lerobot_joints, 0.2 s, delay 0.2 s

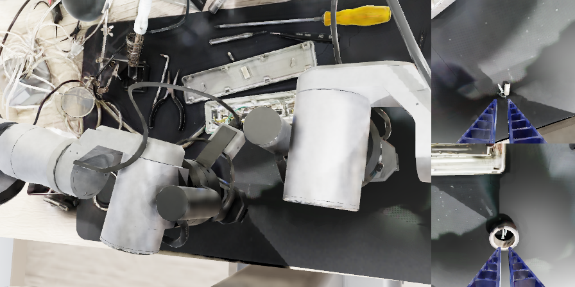R joints -56 -59 79 -127 -57 76 -9, 206 -171 51, 0 0 -100, 8 -100 0, 11. L joints -55 29 -80 -121 49 92 12, 157 34 43, 0 -1 -100, -43 -90 1, 16. Camera 179 -209 696, 10 38 -92, 3 -92 -38
{"right_j1.pos": -56.2, "right_j2.pos": -59.0, "right_j3.pos": 78.6, "right_j4.pos": -126.7, "right_j5.pos": -57.3, "right_j6.pos": 76.3, "right_j7.pos": -9.4, "right_grip.pos": 11, "left_j1.pos": -55.4, "left_j2.pos": 29.5, "left_j3.pos": -80.2, "left_j4.pos": -120.9, "left_j5.pos": 49.0, "left_j6.pos": 92.2, "left_j7.pos": 12.5, "left_grip.pos": 15}

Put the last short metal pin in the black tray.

{"right_j1.pos": -56.2, "right_j2.pos": -59.0, "right_j3.pos": 78.6, "right_j4.pos": -126.7, "right_j5.pos": -57.3, "right_j6.pos": 76.3, "right_j7.pos": -9.4, "right_grip.pos": 11, "left_j1.pos": -58.7, "left_j2.pos": 27.7, "left_j3.pos": -82.4, "left_j4.pos": -118.8, "left_j5.pos": 50.7, "left_j6.pos": 90.3, "left_j7.pos": 10.3, "left_grip.pos": 15}
